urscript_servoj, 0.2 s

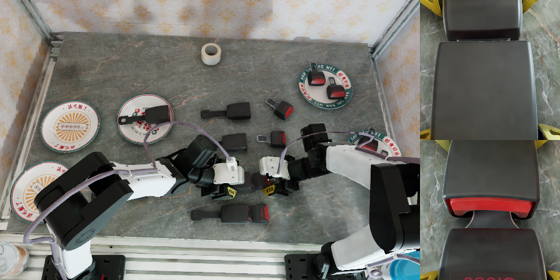R joints 4 98 40 -32 -43 -89, 233 -172 17, -4 69 -73, 100 5 -1, 53. L joints -45 113 51 13 30 31, 229 -75 16, 1 -76 -65, -100 -2 1, 49. Camera 3 8 839, 40 -2 -92, -1 -100 2
servoj([0.0671, 1.7083, 0.7040, -0.5540, -0.7526, -1.5482]) # right
rq_move(111) # right
servoj([-0.7814, 1.9727, 0.8911, 0.2330, 0.5220, 0.5348]) # left
rq_move(122) # left

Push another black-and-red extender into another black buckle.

servoj([0.0606, 1.7095, 0.7091, -0.5718, -0.7390, -1.5561]) # right
rq_move(222) # right
servoj([-0.7837, 1.9735, 0.8840, 0.2164, 0.5074, 0.5317]) # left
rq_move(240) # left
